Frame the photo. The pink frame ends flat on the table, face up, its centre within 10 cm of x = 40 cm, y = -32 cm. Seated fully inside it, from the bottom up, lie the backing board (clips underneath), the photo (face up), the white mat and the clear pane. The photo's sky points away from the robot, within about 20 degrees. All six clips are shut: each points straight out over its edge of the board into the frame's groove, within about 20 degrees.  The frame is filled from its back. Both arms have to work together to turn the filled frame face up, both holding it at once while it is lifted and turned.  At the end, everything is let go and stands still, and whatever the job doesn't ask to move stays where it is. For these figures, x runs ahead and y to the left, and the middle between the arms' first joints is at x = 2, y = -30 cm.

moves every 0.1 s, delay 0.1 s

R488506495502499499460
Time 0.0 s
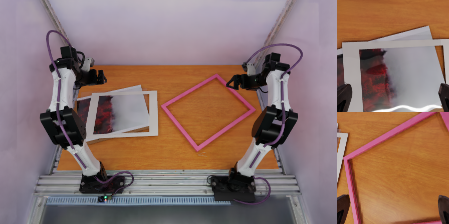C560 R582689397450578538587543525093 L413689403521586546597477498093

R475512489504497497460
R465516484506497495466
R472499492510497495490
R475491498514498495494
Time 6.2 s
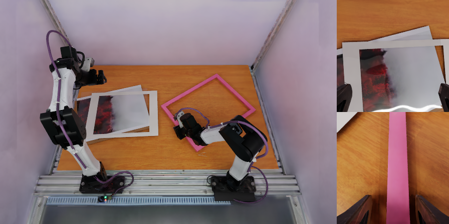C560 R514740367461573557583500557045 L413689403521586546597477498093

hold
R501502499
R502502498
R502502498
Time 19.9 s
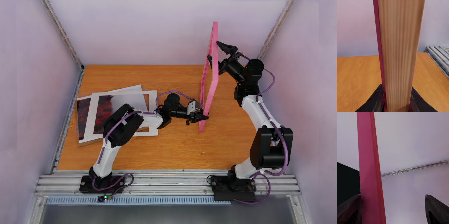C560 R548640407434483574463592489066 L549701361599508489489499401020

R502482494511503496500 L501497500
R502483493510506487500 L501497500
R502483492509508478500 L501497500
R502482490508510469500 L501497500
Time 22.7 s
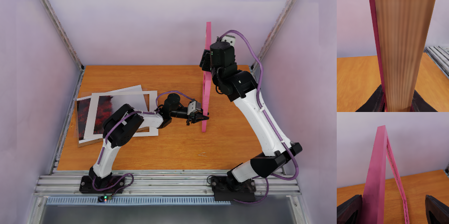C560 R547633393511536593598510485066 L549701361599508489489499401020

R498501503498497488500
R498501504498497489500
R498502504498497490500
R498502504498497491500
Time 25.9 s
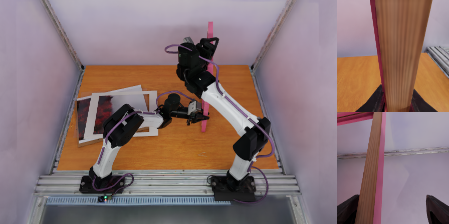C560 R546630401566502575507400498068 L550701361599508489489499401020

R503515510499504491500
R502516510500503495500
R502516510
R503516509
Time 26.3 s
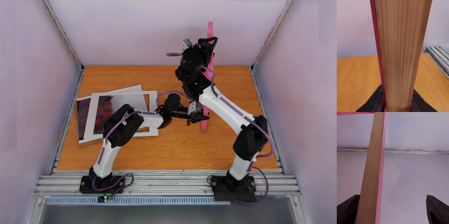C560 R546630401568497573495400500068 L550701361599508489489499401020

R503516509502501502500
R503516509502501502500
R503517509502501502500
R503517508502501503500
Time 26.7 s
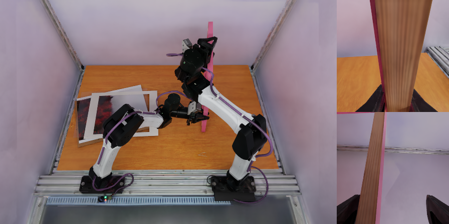C560 R546630401568497573494400501068 L550701361599508489489499401020

R503516508502501503500
R503516508502501503500
R503516509502501503500
R503517509502501503500
R503517509502501503500
R503516509502501503500
R503516509502501503500
R503516509502501503460
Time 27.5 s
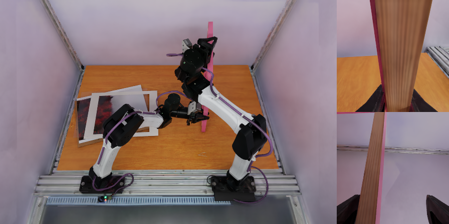C560 R546630401568497573494400501068 L550701361599508489489499401020

R503516509502501503460
R503516509504501504460
R504516508506501506460
R504515508506501507460
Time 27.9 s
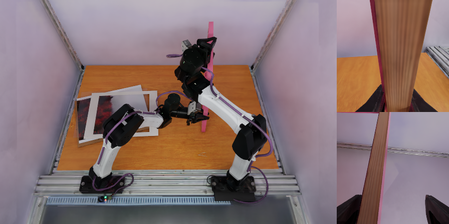C560 R546630401568497573491401505066 L550701361599508489489499401020

R504516509506501507490
R504516509506501507490
R504516509506501507490
R504516509507501507490
R504516509507501507490
R504516508507501507490
R504516508507501507490
R504516509506501507490
R504516509507501507490
R504516509507501507490
R504516509507501507490
R504516509507501507490
R504516509507501507490
R503510506507501507514
R502505504507501507507
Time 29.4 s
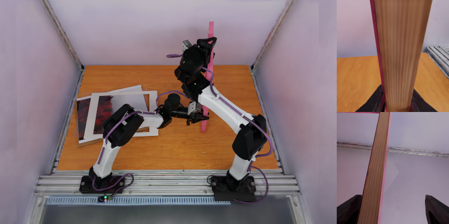C560 R546630401568497573490401505066 L550701361599508489489499401020

R501502502507501507507
R502495499507501507500
R502494499507500507500 L501500502
R502495499507500507500 L501500502
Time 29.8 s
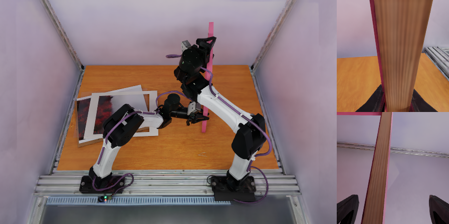C560 R546631402569497573490401505074 L550701360599507488488499401020

R496495501507500507500
R491495503507499508500 L500500502
R491495503507499508500 L500500502
R491497503507498508500 L500500502
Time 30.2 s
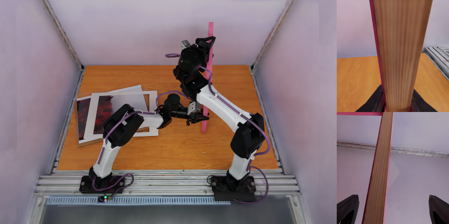C560 R545632402569498572490401507073 L550701360599507488488499401020

R493497501508498508500 L500501502
R495492499510498510500 L500503502
R498490497511498511500 L500504501
R501490496512499511500 L500504501
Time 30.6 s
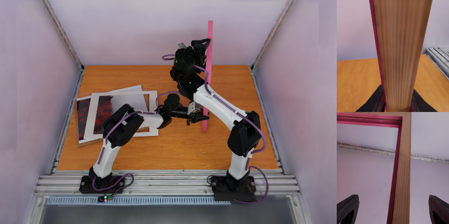C560 R542636404568499573488401510073 L550700361599506488488501401020

R502492496511499510500 L500504501
R503494496511499510500 L500504501
R503494496511499509500 L500503500
R503492496511499510500 L500502500
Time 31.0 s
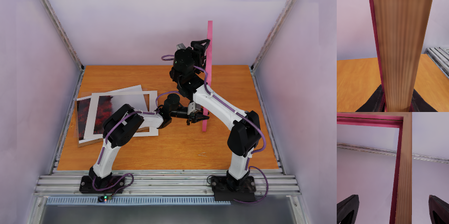C560 R542637404568499573489401509073 L550700361599507489489501401020

R503488496511499510500
R503487496511499510500
R503487496510499510500
R503487496511499510500
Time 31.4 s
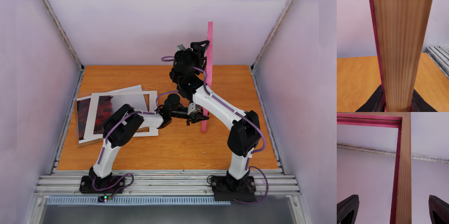C560 R542638404568499573489401509073 L550701361599507489489500401020

R503487496510499509500
R503487496508499507500
R503489496506499505500
R503491496504500503500
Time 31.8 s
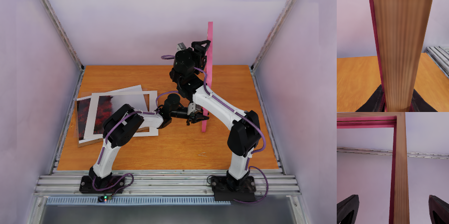C560 R542637404568499573495400503073 L550701361599507489489500401020

R503492496502500502500
R503494497
R502497498
hold
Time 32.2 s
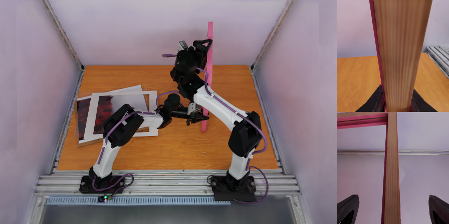C560 R542635403568498573499400499073 L550701361599508489489499401020

hold
R499502501
hold
hold
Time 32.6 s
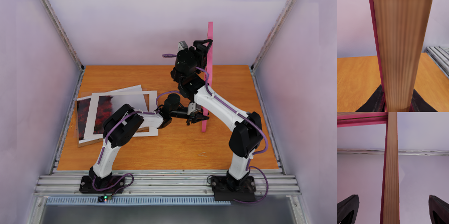C560 R543635403568498573498400500073 L550701361599508489489499401020

hold
hold
hold
R499499501501500500460
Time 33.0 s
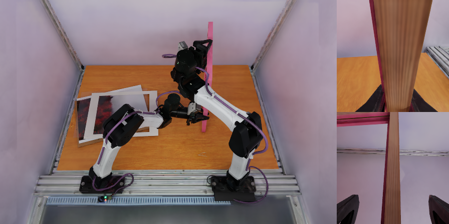C560 R543635403568499573497400501073 L550701361599508489489499401020

R499499501501500500460
R499500501501500500460
R499501501500500499466
R499502501499500499472
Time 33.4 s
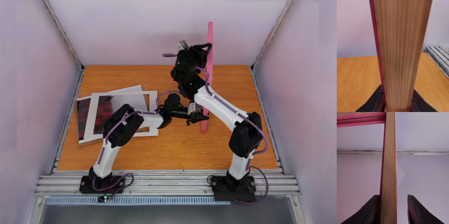C560 R543634403568498573498400499022 L550701361599507489489500401020

R499503502500499499485 L499504498
R499503502500499500485 L499504498
R499503502500499500485 L499504498
R498503502 L499504499
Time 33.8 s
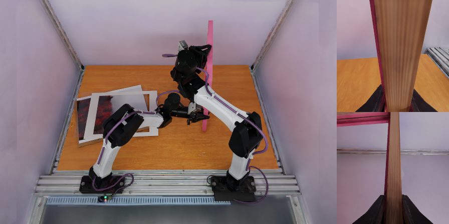C560 R543634403568498573498400500016 L550700361599507489489500401020

R498503502 L499504499
R498503502 L499504499
R499503502 L499504499
R499503501 L499504499
R498503501 L499504499
R498502501 L499503499
L499502499
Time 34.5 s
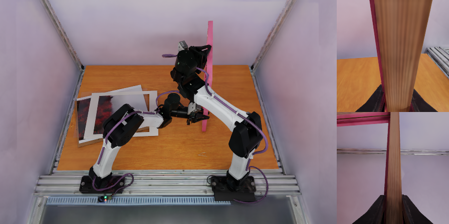C560 R543635403568498573497400500016 L550700361599507489489500401020

hold
hold
hold
hold
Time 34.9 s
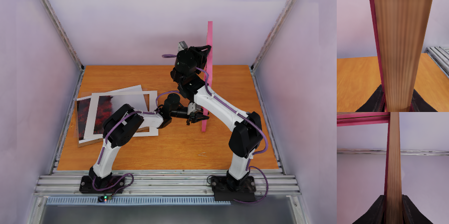C560 R542635403568498573498400500016 L550701361599507489489500401020

hold
L500500499500501500530
L500500499500501500530
L500500499499501500521
R502500498
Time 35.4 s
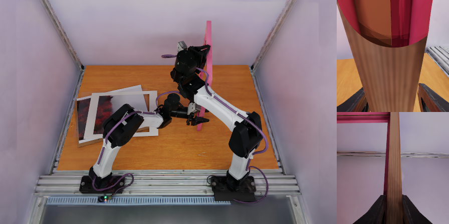C560 R542635404566498575497400500015 L550701361599507489489501401049

R503500498
R503500498
R503500498 L485500503
R502500498 L471499504
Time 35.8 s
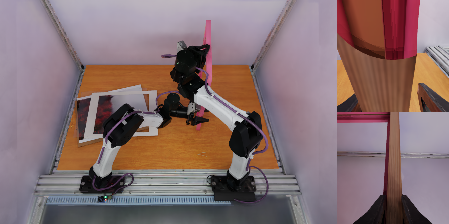C560 R542635404566498575497400500015 L549701361599507488488501401049

R502500498 L458498505
R502500498 L452493510
R502500498 L466491508
R516497497500502503490 L469494504
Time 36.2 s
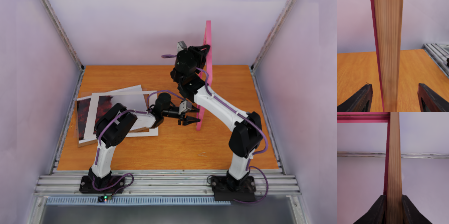C560 R542635404566498575497400500015 L538701362599508489489499401049

R530494497500502507490 L469498500
R543492496501502510490 L461502499
R552490495501501512490 L454500504501500501500
R544489494501500511490 L463498505
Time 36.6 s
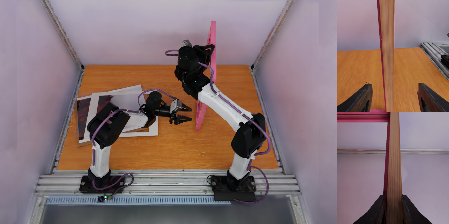C560 R548635404569501573502400500015 L527700362599507489489498401049

R542489495501498511490 L464499503501500502500
R542490496501497512490 L464505501499500505500
R544490496502497513490 L460511501497500507500
R548493497502497513490 L456514505495498510500
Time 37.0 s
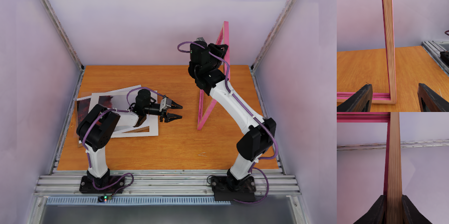C560 R561635404569508572511401500015 L516697364599508491491502400049

R548496497502497514490 L456517505494498512500
R536496496502497511490 L466519501493499511500
R535500497502497512490 L466522500491498513500
R534504499502496513490 L465523500490498514500
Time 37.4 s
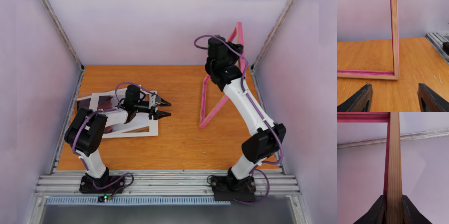C560 R575636405569515571522402499015 L503697367599515495495502400049

R539509502503496516490 L460521503490497516500
R543514503503497517490 L456516506491496516500
R529510501503497513490 L468513502492498512500
R525514503503496514490 L467516499491497513500
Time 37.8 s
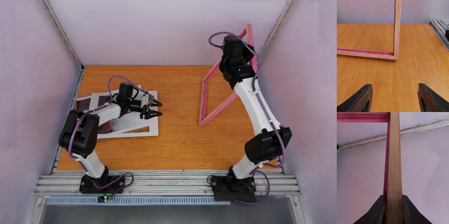C560 R588639406567522571534406497015 L492701370596527499500497400049

R523517505503495516490 L465518498491497515500
R524517506502495516490 L465515501492496514500
R527522508502496517490 L460514504492495515500
R524526510502495517490 L459516501491495516500
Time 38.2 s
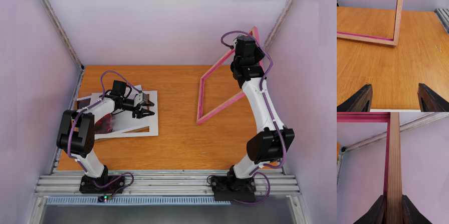C560 R597644408564529571546411496015 L482703372593537502505494400049

R524531514503495519490 L456517501490495517500
R517526513503495515490 L466516499490497514500
R514529516503495516490 L465518499489497514500
R513533519504495516490 L464521498488497514500
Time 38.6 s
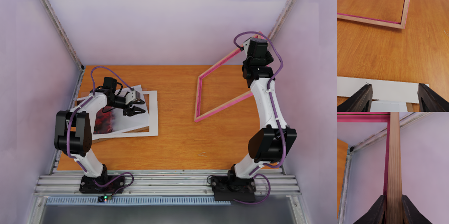C560 R606652409559537572558419495015 L471704375587549508512495401049

R517538522504495518490 L457523501487495516500
R514531518503496515490 L464522499487496513500
R512532518503496514490 L465523498487496513500
R510534517503496515490 L464523497486497513500
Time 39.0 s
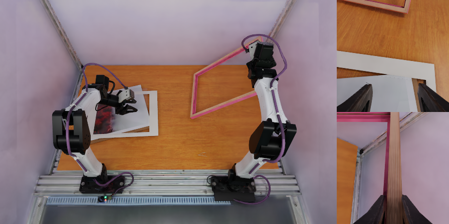C560 R612661414553544573569428493015 L460706377580559511518494402049

R513540518503496516490 L457523500486495515500
R512533515503496514490 L465520499487496512500
R511534515503496514490 L465520497487496512500
R510535514503496514490 L464521496486496513500
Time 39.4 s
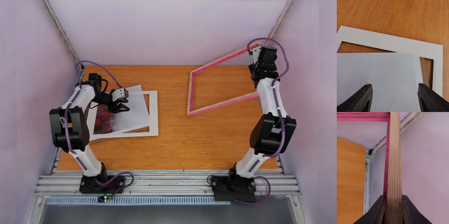C560 R617672417546549574578438493015 L450709380571569514525494403049

R511541516503496515490 L457522499486495514500
R509533513503497513490 L464520497487496511500
R508535512503497513490 L464520496486496512500
R508536510503497513490 L464520495486496512500
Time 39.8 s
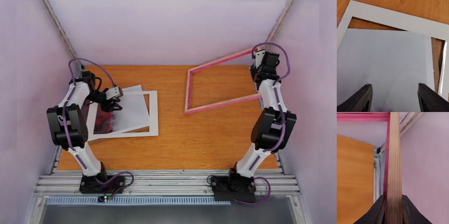C560 R621683420540554574585448492015 L439711383561577515531494405049

R510542511503497514490 L458521498486495514500
R509534509503497512490 L465520495487496511500
R508535508503497512490 L464520494486495511500
R507536507503497511490 L463520494486495511500
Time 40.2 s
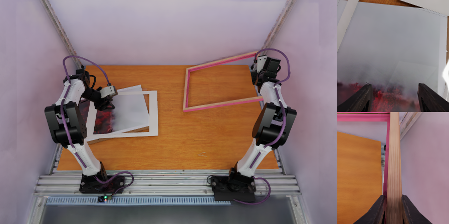C560 R625694422533557575591459491015 L428713385551585516537495407049

R508542507503497512490 L457520497485494513500
R507535505503497511490 L464520495486495510500
R507536503503497511490 L464521493486495510500
R507537502503497510490 L463521492485495511500
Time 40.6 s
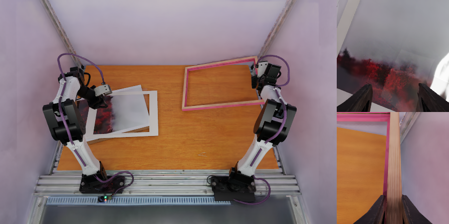C560 R627705423527559576595469490015 L417715388539591516543497410049

R508542502503497511490 L457521494485494513500
R506536502502497510490 L465519494486495510500
R506537500502498510490 L464520492486495510500
R505538500502497510490 L463520491485494511500
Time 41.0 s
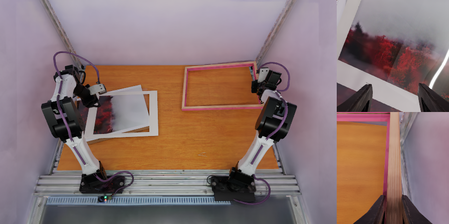C560 R630716424521560577597480490015 L406717390527595514548499412049

R505543500502497511490 L457521493485493512500
R505537499501498509490 L465520491486494510500
R503534497501498508490 L463522490486493510500
R501528498502498507490 L461523490486493510500
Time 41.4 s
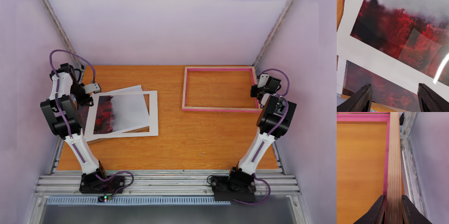C560 R631728424514561578599490490015 L396719392515598512552502415049

R502528499502497506490 L456523494486492511500
R502525497501498505490 L464522491487493509500
R502520496500498504490 L470525487487494506500
R501514496500498503490 L477526485488496503500
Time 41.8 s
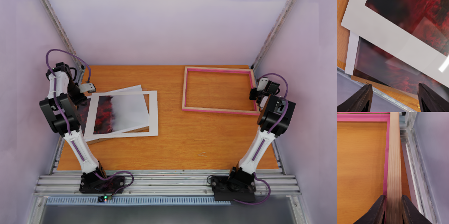C560 R632735424511561579599496489015 L385721394504599510556506417049

R502511497 L478526488489497501500
R501512497 L478527489490497501500
R501512496500498502490 L481525490490498500500
R501511496 L485522490491499500500
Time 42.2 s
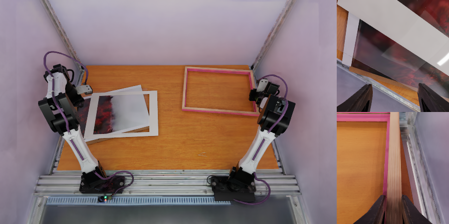C560 R632737424510560579599498490015 L379725394501600507559505419049

R501510496 L487520491492500500500
R501510496 L489520490492500500500
R501510496499498502490 L489520490492500500500
R501512495499498503490 L491520491492500500500
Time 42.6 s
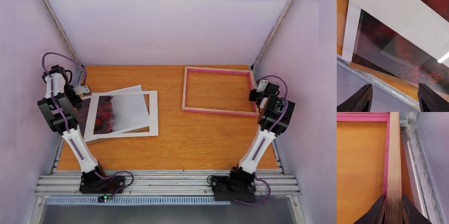C560 R632737424509560580599498490015 L376726393500600506559505420049

R501513495499498503490 L493518491493500499500
R501511496 L495516491493500499500
R501508496 L496515492493500499500
R501507496 L496515491493500499500
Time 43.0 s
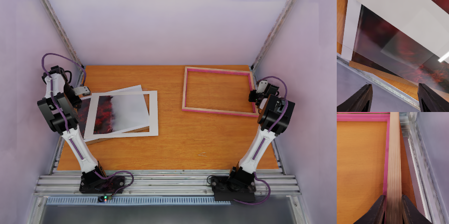C560 R632739424508560580599500490015 L375727393500600505559505420049

R501507496 L496515491493500499500
R501507496 L498514490493500499500
R501506496 L499510491494500499500
R500506496 L501503493496500499500
